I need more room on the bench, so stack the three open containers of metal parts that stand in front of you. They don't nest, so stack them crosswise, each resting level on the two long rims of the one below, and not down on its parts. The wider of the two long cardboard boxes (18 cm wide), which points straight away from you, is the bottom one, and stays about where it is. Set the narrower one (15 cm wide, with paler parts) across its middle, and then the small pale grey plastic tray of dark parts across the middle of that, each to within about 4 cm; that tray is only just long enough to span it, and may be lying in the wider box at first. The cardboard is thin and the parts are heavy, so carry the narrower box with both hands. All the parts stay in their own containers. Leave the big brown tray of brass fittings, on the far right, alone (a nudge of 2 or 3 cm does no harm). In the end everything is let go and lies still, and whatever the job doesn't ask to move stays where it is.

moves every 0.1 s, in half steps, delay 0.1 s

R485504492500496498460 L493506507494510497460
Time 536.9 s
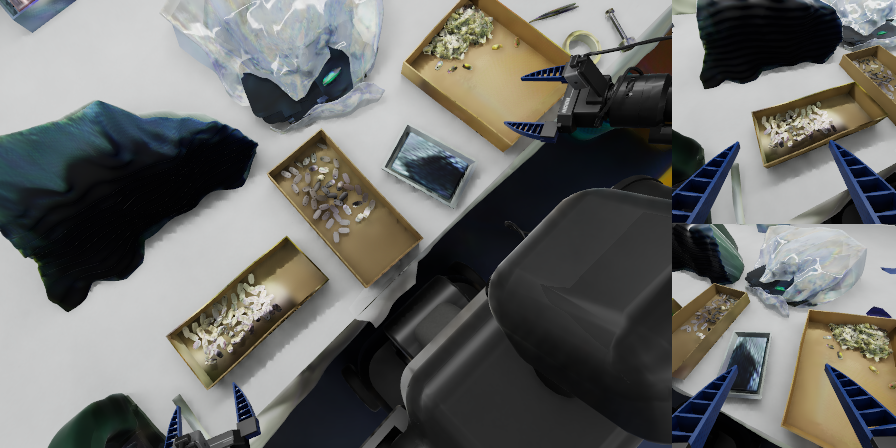C579 R588697356424558531539503592103e661653272 L439700214470558576593499538102e519675152

R468508482498492496460 L484512516488518497460
R438514465497482494460 L470522531476536495460e383444464
R415518452497476490460 L461532540467548492460e342420470
R398522440497470488472 L453536545458556495472
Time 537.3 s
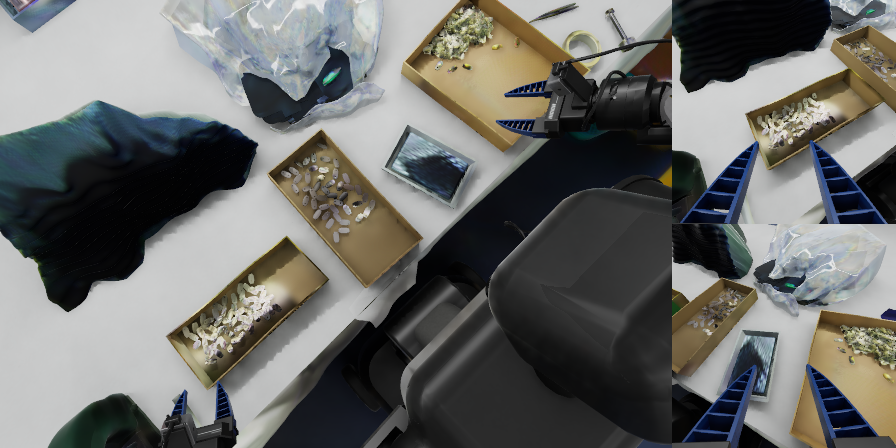C579 R577700351425562523531502595043e661652278 L434704219489570570599500516042e501668151

R391522433497468488488 L450538551458560499488
R389522429497466488500 L446536552459560505500e335412568
R390522425499466490500 L446536550459560507500e355412590
R394522423501466490500 L447536544458560513500
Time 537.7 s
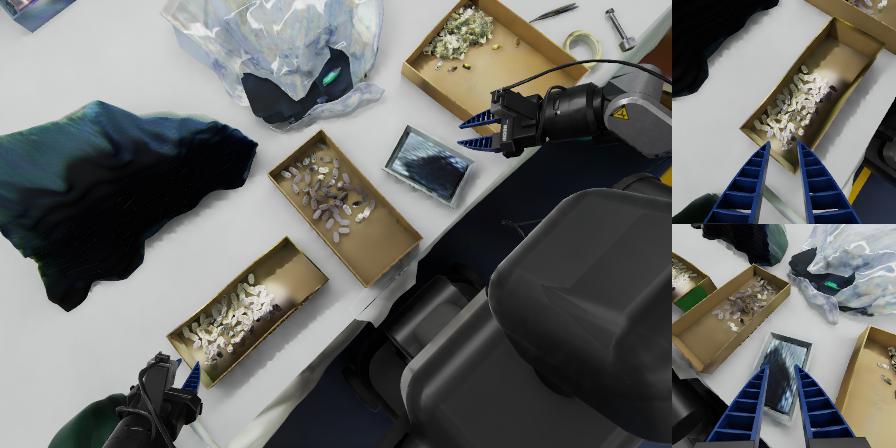C579 R559705339428569508513502599031e659653291 L425711228511586550597500478030e473655158

R396522420501466488500 L444534548460560518500
R399522416501466488500 L443532556465558522500
R399520414501466490500 L447534560469556523500e451488627
R401520412503466492500 L460538548478544520500e471490595
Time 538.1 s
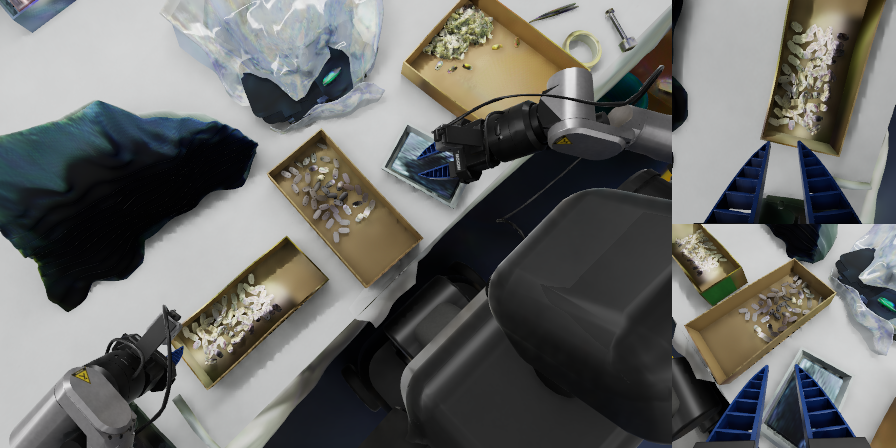C579 R537711322435576491489502599031e645660313 L413721238513598515576500435030e455649183

R401518412503466492500 L468542533482532516500
R404520406503468492500 L488544517491516509500
R406520407503468492500 L501540512
R411520401503468492500e361526538 L502524500e498490504
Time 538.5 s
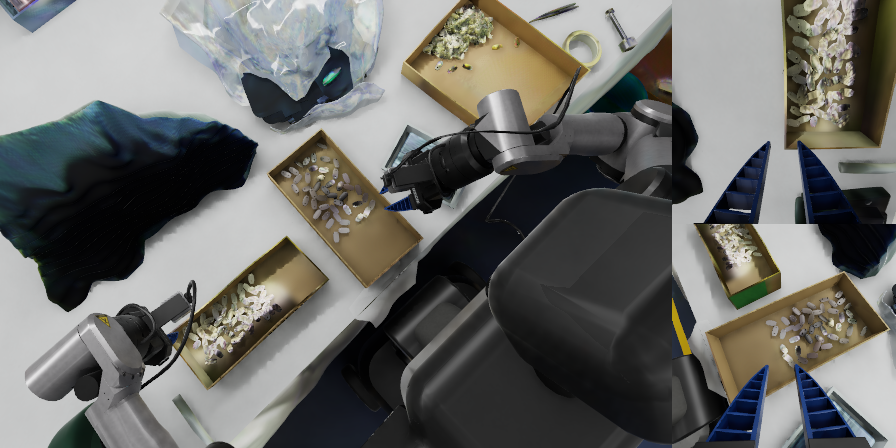C579 R518716304444580479467501594031e620671324 L409729243506600506566501425030e452649195

R412520403503468492500e359508532 L502510498e494480501
R419522402505468493500 L494498495
R421522400507470493500
R423524397505470494500e367496487
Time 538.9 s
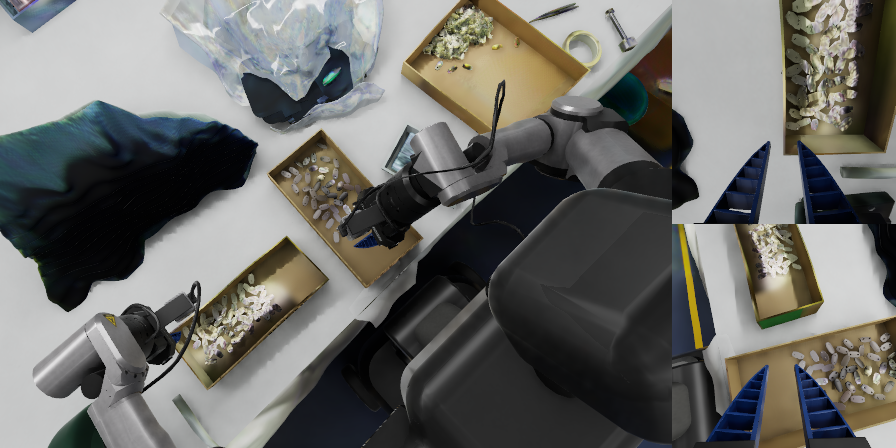C579 R502721285454584471448501586031e593674326 L409730242506600506566500425030e452648195

R425524397505470494500e371482483
R439532417505476494500 Le494480501
R448538428504482496500 Le494478501
R467542458502492498500 L497498494
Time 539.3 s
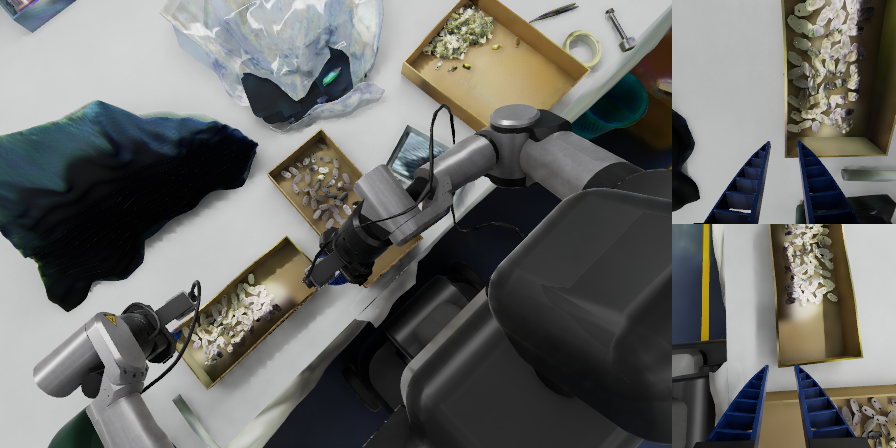C579 R489727267462586467435501576031e573673322 L409730242506600506566500425030e451647195

R479536475e474488497
R493522493e487484511
R500510502
R500502504
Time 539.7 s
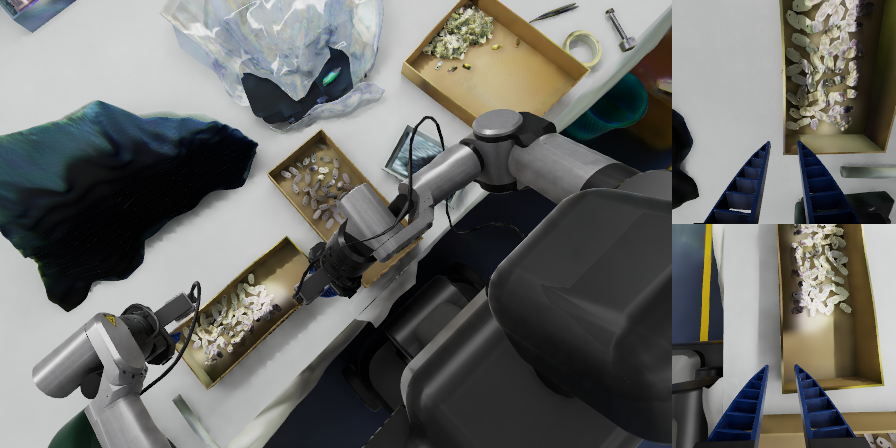C579 R486732264462586466434501575031e568673320 L409730242506600506566500425030e451646195

hold
hold
hold
hold
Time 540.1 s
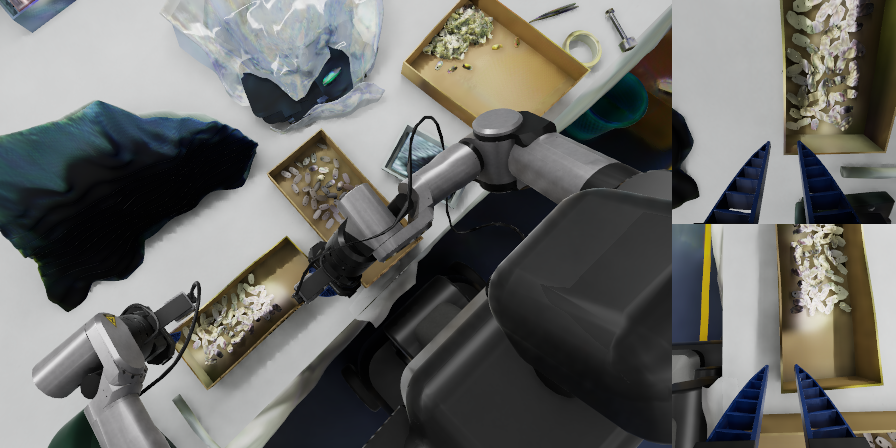C579 R486732264462586466434501575031e568673320 L409730242506600506566500425030e451646195

R499514492 L502518500
R496526485 L504534502
R488538479 L506550501
R482544478 L506556501
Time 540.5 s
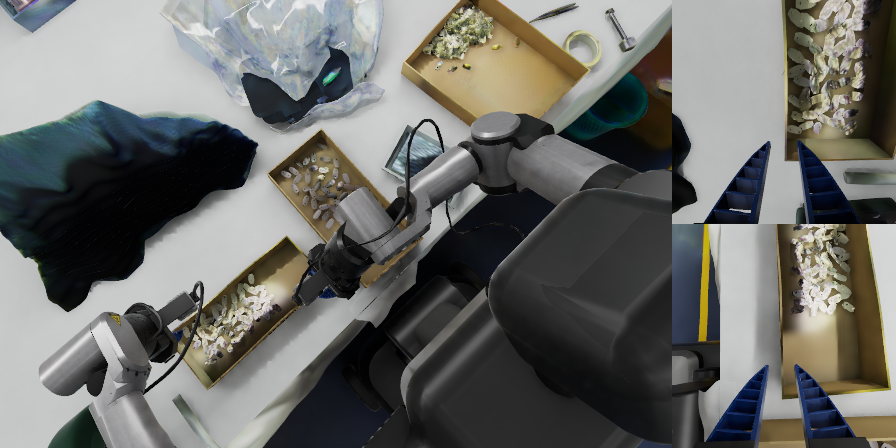C579 R485736262462586466434500575031e567673318 L409735243506600507566501425030e452648196

R484542480e482502482 L506552499
R488538483e483498486 L506544499
R493520491 L502524498
R498506496 L502510498
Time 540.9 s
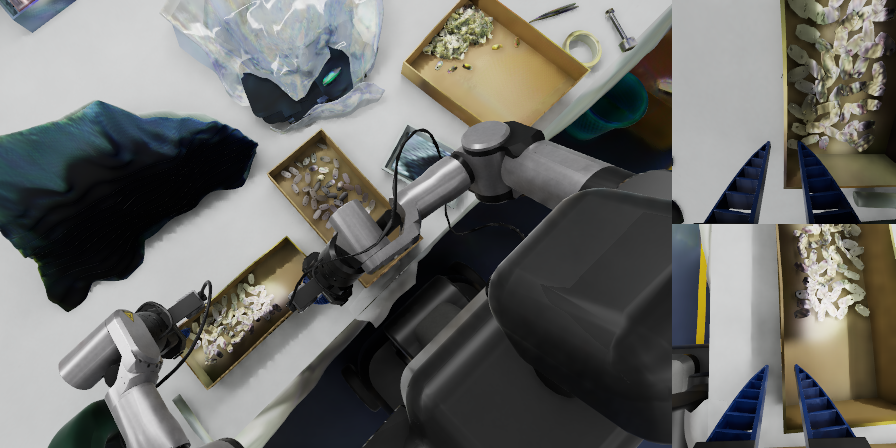C579 R482743260462586466434501575031e565674315 L410743243506600506566501425030e453652198

hold
hold
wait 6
R500500498500500500470 L500500500498502500469
R500500500500500500470 L500500500498502500469
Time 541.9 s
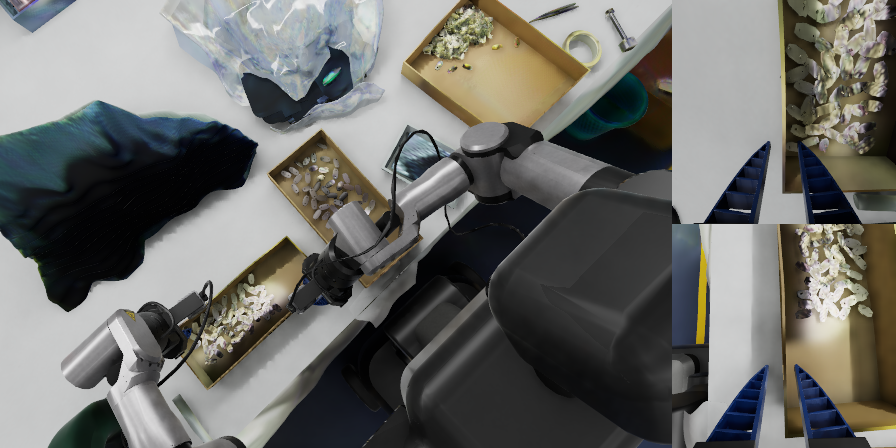C579 R482743259462586466434501575018e565674315 L410744243506600506566500425017e453652199

R500500500500500500483 L500498500500500500483
L500500498
hold
hold
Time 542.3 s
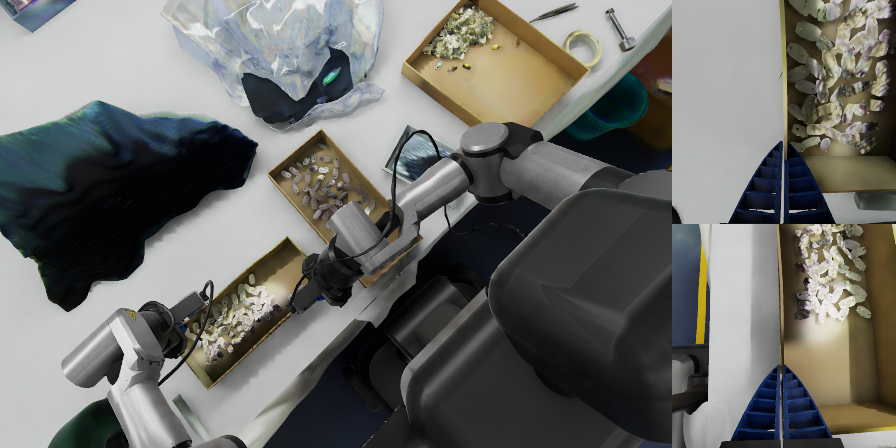C579 R482743259462586466434500575003e564674315 L410744243506600506566500425002e453652199

R500484500 L500484500
R500470500 L500470500
R498444504 L498442502
R495428506 L496424504
R493432505 L496430504
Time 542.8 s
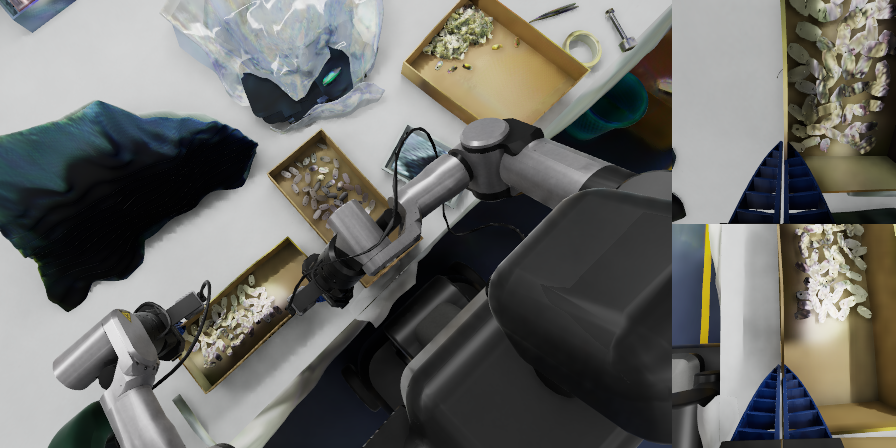C579 R483734258463586466434501575003e563671317 L411735243507600505566499425002e452648196

R495444506e481464524 L496442504
R498468504e488472519 L498468504
R495488507 L495486506e496484502
R498498504 Le498488502
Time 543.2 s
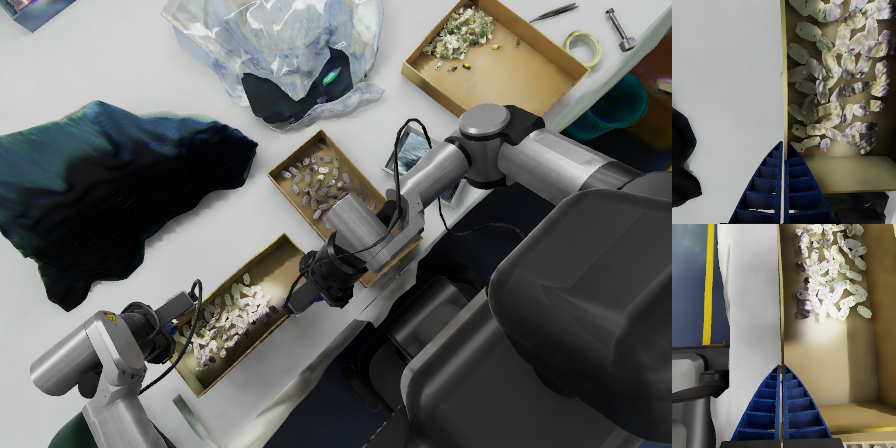C579 R482727259463586466434501575003e561667320 L410728243507600505566500425002e451644194

L498496500
hold
hold
hold
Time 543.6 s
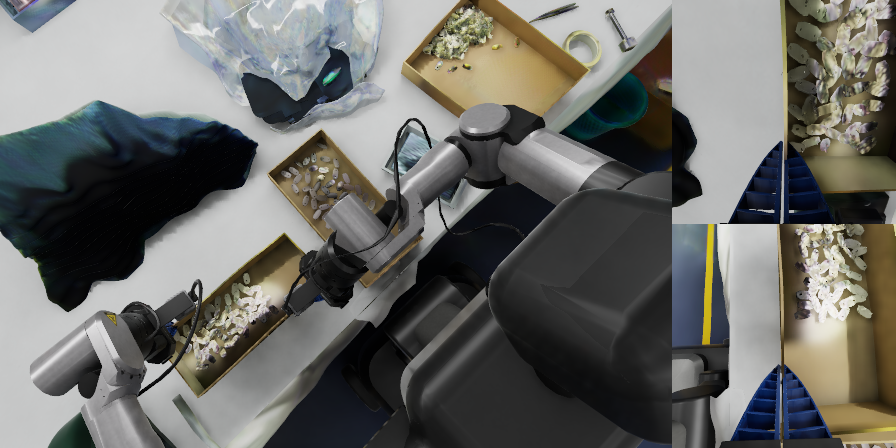C579 R482727259463586466434501575003e561667321 L410727243506600505566500425002e451643194

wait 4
R511496513 L511498513
R521494527 L521494527
R543488547 L543490549
R559486563 L559486565
R573486583e585474566 L573488583
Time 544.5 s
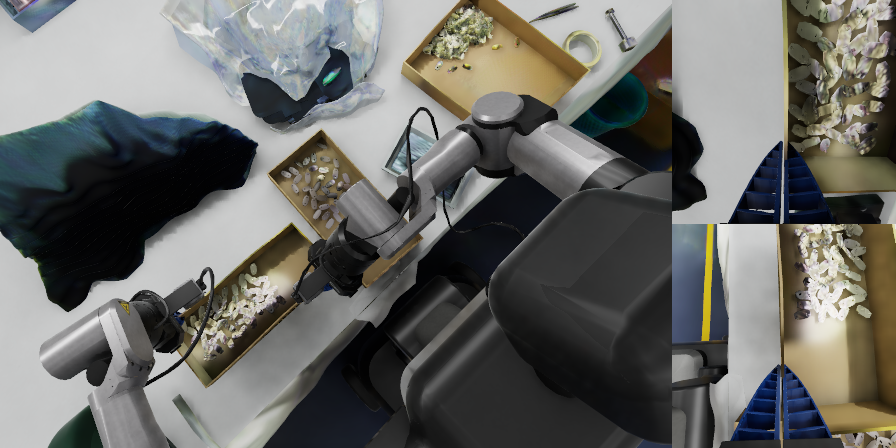C579 R488725266462586466434500575003e568665326 L416726250506600506567500426002e450642196

R580488590e599468564 L580490592e497494544
R584494596 L583494598e498494556
R584498594 L584496596
R586500596 L584500596
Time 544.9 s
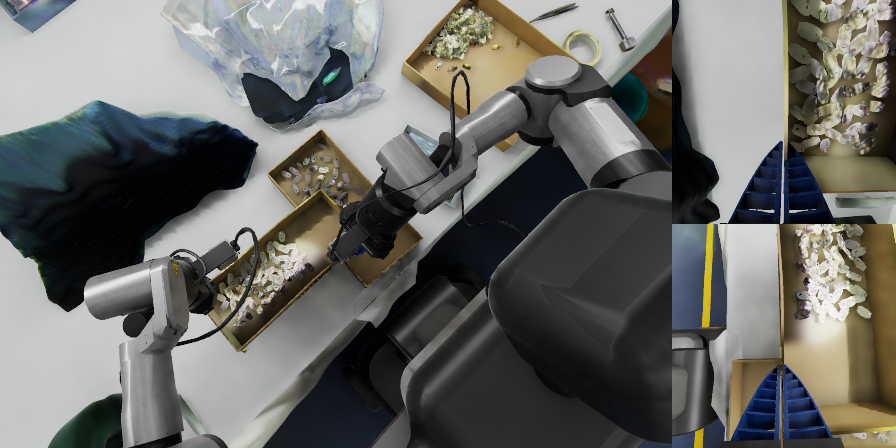C579 R506723287462586466433500574003e590658338 L434724270506600506567500426002e450642206

R586502596 L586500596
R584502596e612462507 L584500596
R586502596e605460498 L584500596e522496589
R580506590 L578504591e526490588
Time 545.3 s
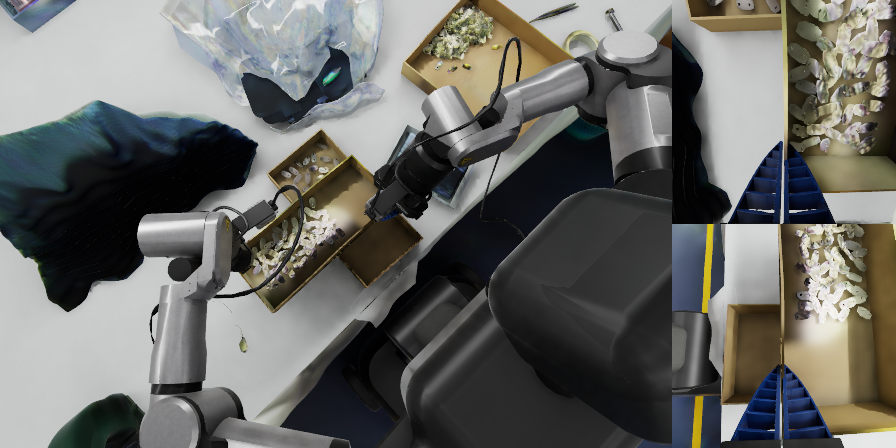C579 R523723306463586465432500574003e611650342 L451724290507600505567500425002e454645222

R573510585 L573506585
R553522562 L553518560
R535532542 L536530540
R516530516 L516530516
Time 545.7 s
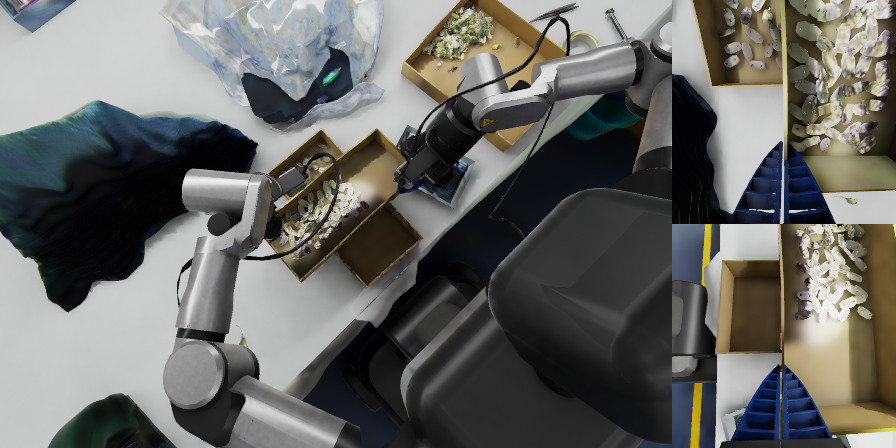C579 R533726318462586466433500574003e622644341 L461726302506600506566500425002e458645234

R507526505 L507524505e505492511
R500516498 L500514498e499488506
R498506498 L498504498
hold
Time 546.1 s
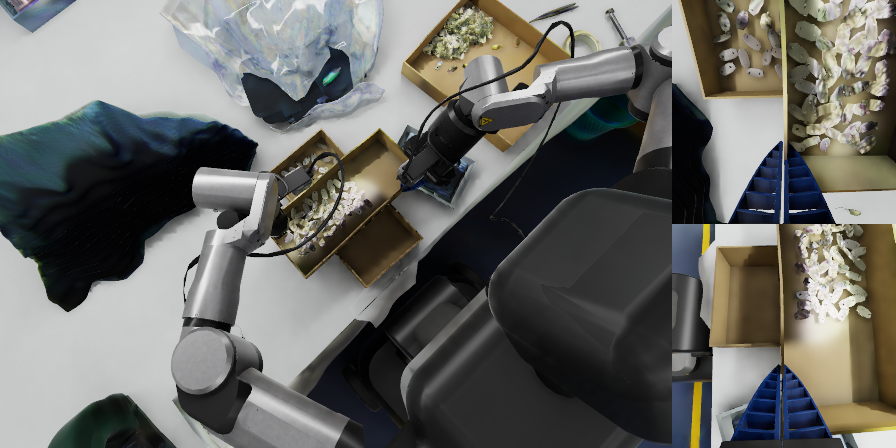C579 R535729319463586466434501575003e623645340 L463730303506600506566500425002e459645236

hold
R500502500500500500514 L500500500500500500534
R500502500500500500513 L500500500500500500534
R500502498500500500509 L500500500500500500525
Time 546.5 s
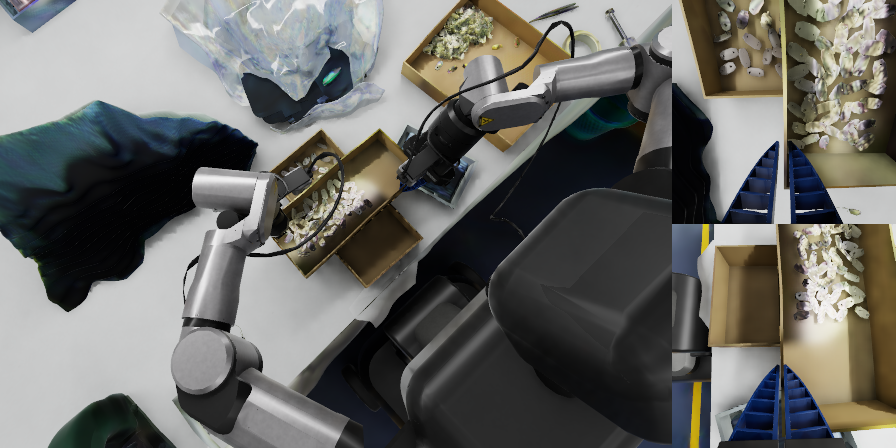C579 R535730320462586466434500575014e623645340 L463730303506600506566500425029e459645236

L500500500500500500506
hold
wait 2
R508486503 L500486500
R513470510 L498470500
